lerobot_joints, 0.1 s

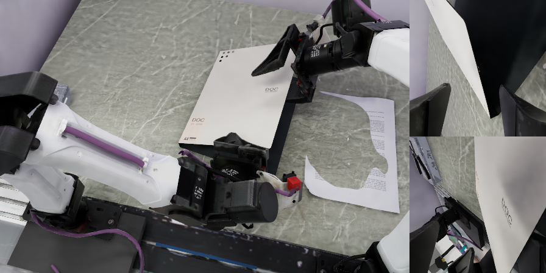R joints 20 107 79 -34 -42 40, 336 -43 152, 10 76 -65, -11 -64 -76, 81. L joints -84 93 49 -8 -54 22, 179 -5 121, 84 -27 -46, -52 -22 -82, 54. Camera -111 -5 712, 46 10 -88, 22 -97 0
{"right_j1.pos": 20.1, "right_j2.pos": 107.1, "right_j3.pos": 79.0, "right_j4.pos": -33.9, "right_j5.pos": -42.2, "right_j6.pos": 39.8, "right_grip.pos": 90, "left_j1.pos": -84.0, "left_j2.pos": 93.5, "left_j3.pos": 49.1, "left_j4.pos": -7.7, "left_j5.pos": -54.5, "left_j6.pos": 21.9, "left_grip.pos": 60}

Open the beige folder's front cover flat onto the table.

{"right_j1.pos": 20.1, "right_j2.pos": 107.1, "right_j3.pos": 79.0, "right_j4.pos": -33.9, "right_j5.pos": -42.2, "right_j6.pos": 39.8, "right_grip.pos": 89, "left_j1.pos": -83.9, "left_j2.pos": 93.3, "left_j3.pos": 49.0, "left_j4.pos": -7.5, "left_j5.pos": -54.3, "left_j6.pos": 22.1, "left_grip.pos": 60}
